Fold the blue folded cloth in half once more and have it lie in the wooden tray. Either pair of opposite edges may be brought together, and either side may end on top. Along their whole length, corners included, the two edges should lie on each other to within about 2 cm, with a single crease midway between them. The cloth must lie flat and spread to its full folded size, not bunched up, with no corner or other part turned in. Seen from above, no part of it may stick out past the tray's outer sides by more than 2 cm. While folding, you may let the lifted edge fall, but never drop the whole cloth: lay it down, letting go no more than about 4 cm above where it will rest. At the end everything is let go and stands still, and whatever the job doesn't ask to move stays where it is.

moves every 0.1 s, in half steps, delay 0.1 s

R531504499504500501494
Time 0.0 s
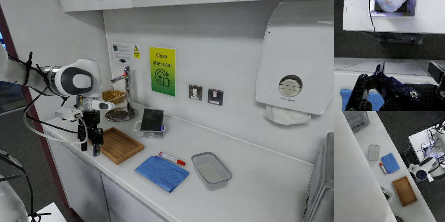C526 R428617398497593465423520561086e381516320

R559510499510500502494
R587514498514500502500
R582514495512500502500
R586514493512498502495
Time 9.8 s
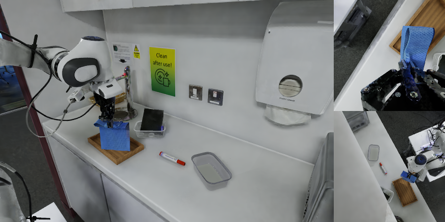C526 R439600425499599515514486598008e374518317

R429504487505562493491
R432504485505562493491
R432504483503562492491
R432504483503562492491
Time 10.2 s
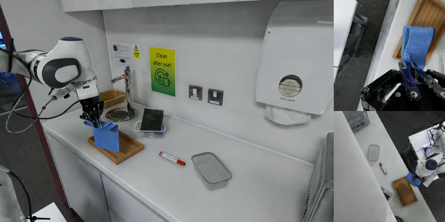C526 R427600426504599515540485591008e365522313

R432504485501560494491
R432506485501558494491
R442518507501544494491
R456528523503532494491
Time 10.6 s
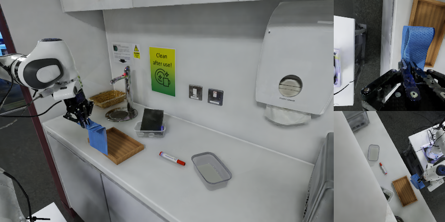C526 R414601427509599513560484578008e358525310

R469534531503522496491
R487526528502516498491
R506518535504512499491
R518510541504510499491
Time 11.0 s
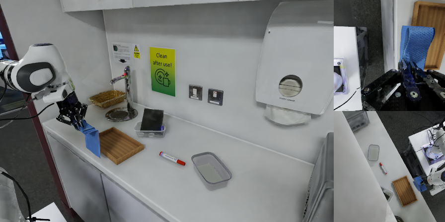C526 R409605429511599511564485575008e356526312

R523506544504508499491
R521504544504508499491
R520502540502506498491
R519502535502506498491
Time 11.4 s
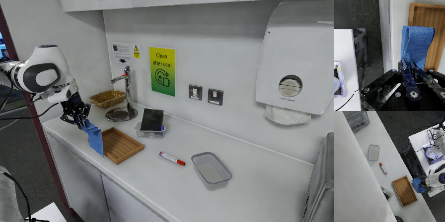C526 R410607434510599512565485574008e358524316

R519500531503506496491
R520500529503506494491
R520500527503506494491
R519500521501506494491
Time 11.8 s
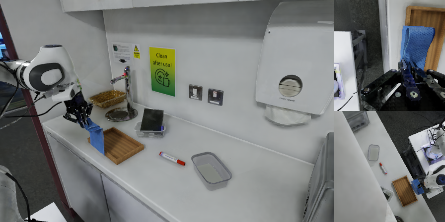C526 R411607437508599512565485574008e360523320

R518498515501506494491
R518498511501506492491
R517498509501506492491
R517498507501506492491
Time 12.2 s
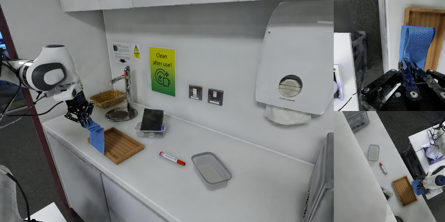C526 R411607439508599512566486574008e361522321

R517498507501506492491
R513498506501506492491
R510498504501504496491
R504498503
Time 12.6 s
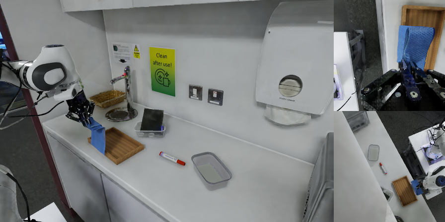C526 R413607439511599512567483573008e361522321

R502500500
hold
hold
hold
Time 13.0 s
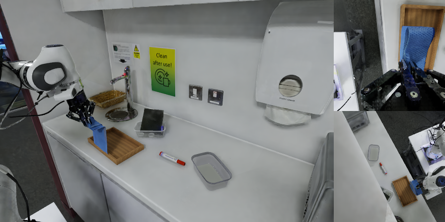C526 R413607439511599512567483572008e361522322

hold
hold
hold
hold
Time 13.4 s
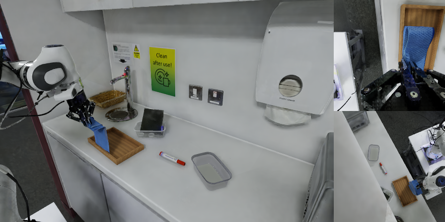C526 R413607439511599512567483572008e361522322

hold
hold
hold
R517510521
R536522542
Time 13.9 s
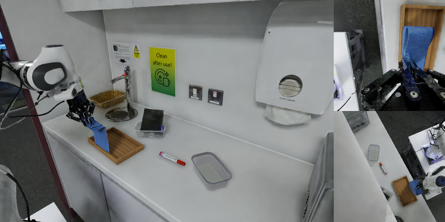C526 R414607440512599513567483572008e363521323

R544528556
R550536567
R551540573
R546536570
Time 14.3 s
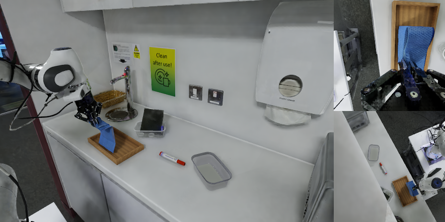C526 R422611447514598513567481572008e369519331

R547538572
R547540574
R544540570
R538552567
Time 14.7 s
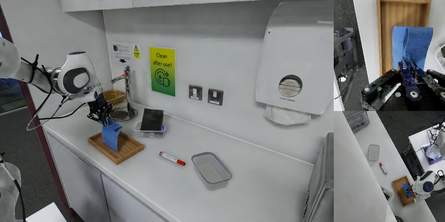C526 R430617456514598512567482572008e382516341

R535562562501500506491
R521554548501500506491
R500564526501500506491
R485574508501500506491
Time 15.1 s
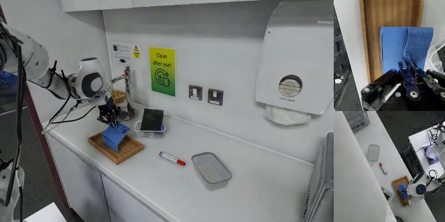C526 R436625462513598512567482572008e396516348

R480562497
R467554477
R461544463
R459538455
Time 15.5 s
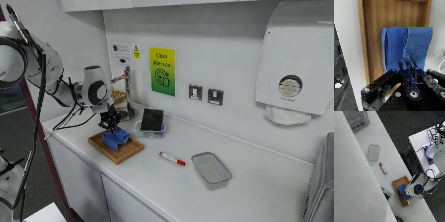C526 R433633462510599513567484573008e402517350

R464528458
R470522459
R476518462
R477518464
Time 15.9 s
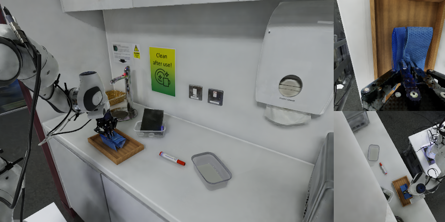C526 R428637458510599513567484573008e399516349

R479516468
R480514471
R482514473
R482514473
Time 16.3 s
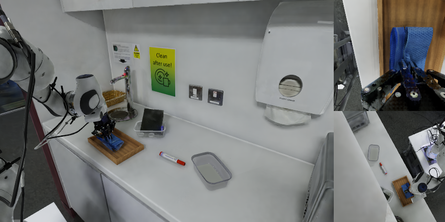C526 R426639456510599513567484573008e397516349

R482514473
R486510475
R489506480
R491502482
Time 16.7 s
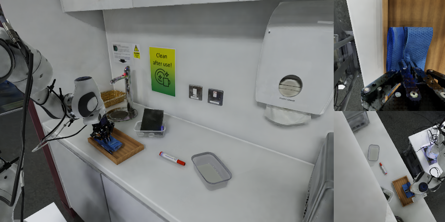C526 R425641455511599513567484573008e396516349

R492502485
R492502485
R492502485
R492500487
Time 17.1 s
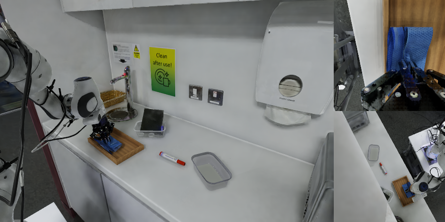C526 R425641454510599513567484572008e395516348

R496500489
R499500492
R501502494
R503504496
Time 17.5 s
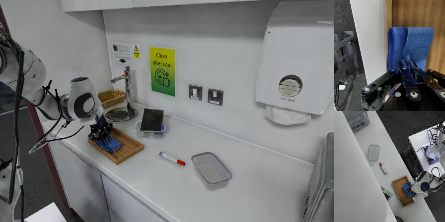C526 R424640453512598513567482572008e393516347

R502504498
R500504500
R498504502
R496504501
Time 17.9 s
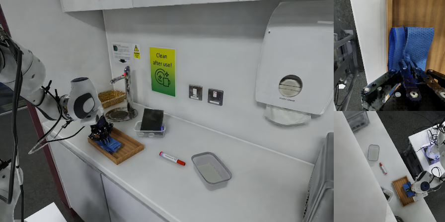C526 R425641452512598513567482572008e392516347

R495502503
R497502504
R497502504
R497502504
R497502504
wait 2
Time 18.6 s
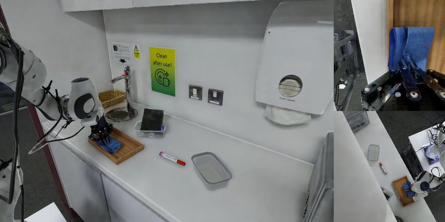C526 R424641452512599513567483572008e393516347

hold
hold
hold
hold
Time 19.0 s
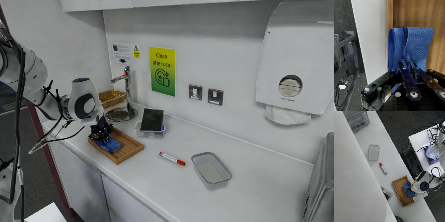C526 R424641453511599513567483572008e393516347

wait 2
R497464495
R493432493
R488400484
R485378477
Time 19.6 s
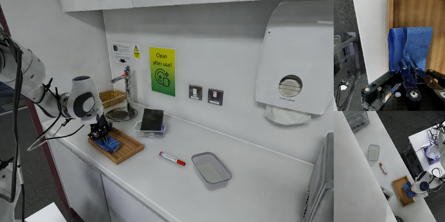C526 R423637453508599512567485573008e389516345

R481368467501500492491
R474366457501502492491
R470372449501502494491
R466378444501502494491
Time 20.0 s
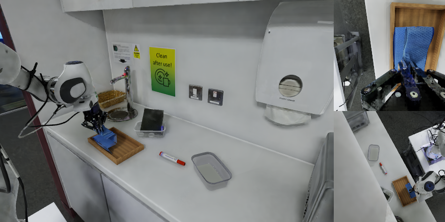C526 R419620450509599512567485573008e376517335

R461396439
R456414434
R449442427
R446464420
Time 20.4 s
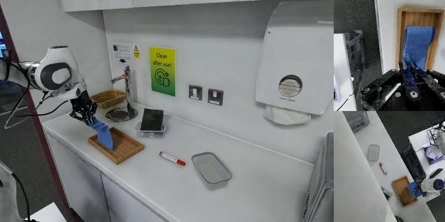C526 R411607442510599511566485573008e366520324

R458496431
R473520443
R500532472
R519532495
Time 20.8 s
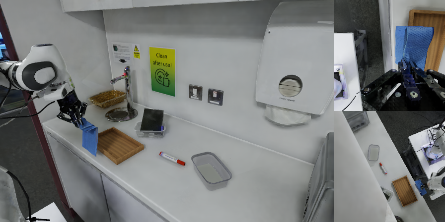C526 R405607435511599511566485574008e360523316

R525524510506504499491
R529516523
R530508527
R532504527
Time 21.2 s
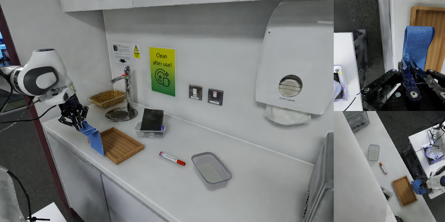C526 R407610436511599512567484573008e361523317

R530500527
R526498526
R526496528
R526494526
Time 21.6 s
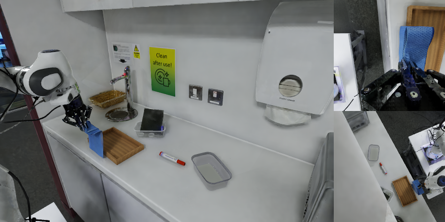C526 R410611438510599512567484572008e362522320

R526494524
R523494520
R522494516
R518496513
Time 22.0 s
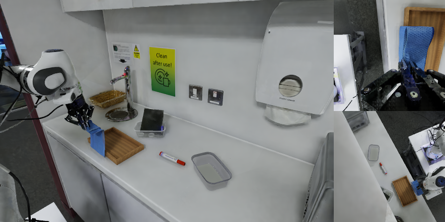C526 R411611440509599513567485572008e363521322

R518494511
R515496506
R510496504
R506498501
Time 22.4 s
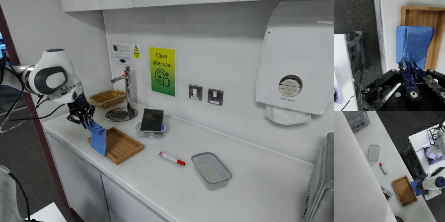C526 R413610441511598513567483572008e363521323

hold
hold
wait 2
R519508521
R538516542
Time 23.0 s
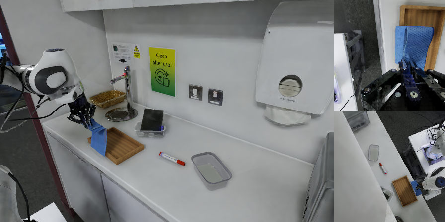C526 R414610441512598513567482572008e364521325

R546522552
R552532565
R553536571497500508491
R548536570499500508491
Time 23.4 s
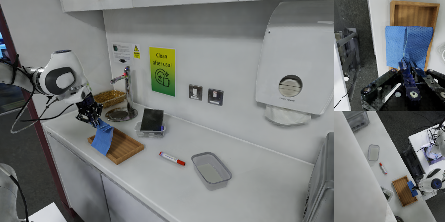C526 R422613448515598513565480573008e370519332

R545540572499502508491
R545544574501504508491
R538542569501506508491
R532554566501506508491
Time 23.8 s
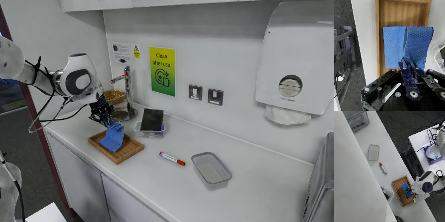C526 R431618457515598513565481574008e384516342

R530566564501504508491
R516556549501504508491
R496570528502504511491
R479580507500506510491
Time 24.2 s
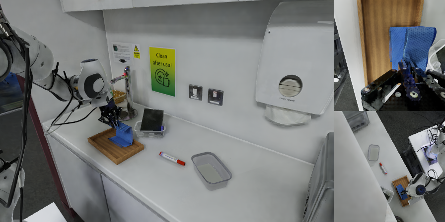C526 R437626464514598513565481574008e399516349

R474566498501506506491
R459558477499504504491
R453546464
R450540456
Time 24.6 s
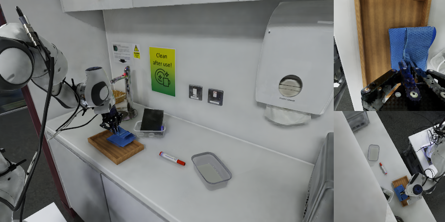C526 R434634463510599513565483574008e405517351

R458530457500506498491
R464524458500508498491
R470522461500508498491
R473520463500508498491
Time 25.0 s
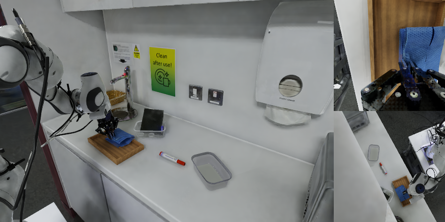C526 R429638460510599513565483574008e402517350

R475520468500506498491
R476518470500506498491
R476518472500506500491
R476518472500506500491
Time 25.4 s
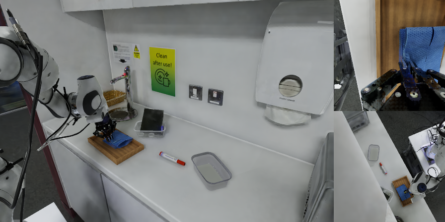C526 R428640457511598513565483574008e400517350

R478516472500508500491
R481512477500506500491
R483510479498506500491
R485508481498506500491
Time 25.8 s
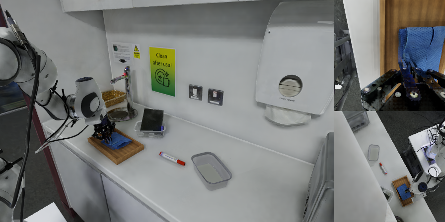C526 R427641456511598514565482574008e399516349

R485508481498506500491
R485508481498506500491
R485508481498506500491
R486506484500506500491
R492506487
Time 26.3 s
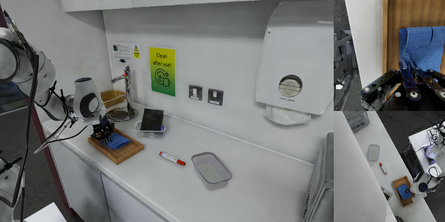C526 R425642455511599513566483573008e398516349

R498504489
R501504494
R502502498
hold
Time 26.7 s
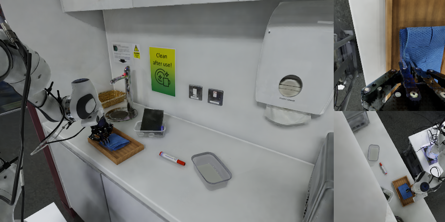C526 R424642454512598513567482572008e395516348

hold
hold
R499502504
R499502504
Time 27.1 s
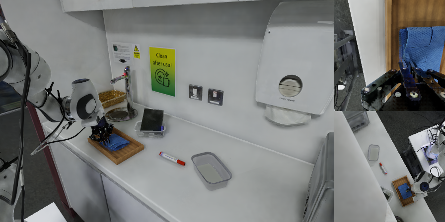C526 R425642453512598513567482572008e396516348

R499502504
R499502504
R499502504
R499502504
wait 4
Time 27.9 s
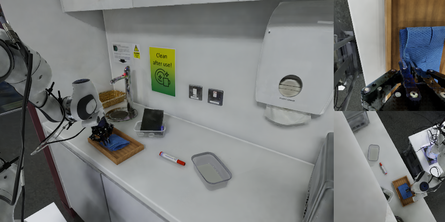C526 R425643454511598513567482572008e396516349

hold
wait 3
R502498500498500500517
R502498500498500500517
R500498500498500500517
